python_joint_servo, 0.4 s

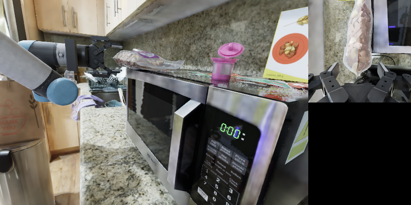R joints -178 -68 111 -222 -125 90, 651 21 320, 84 -54 -1, -1 0 -100, 75. Camera 322 -465 322, 71 65 -27, 69 -73 6
arm.servo_j([-3.099, -1.191, 1.931, -3.873, -2.181, 1.575])
arm.gripper.move(0.075)

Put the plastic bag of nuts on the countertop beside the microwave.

arm.servo_j([-3.108, -1.184, 1.919, -3.870, -2.172, 1.574])
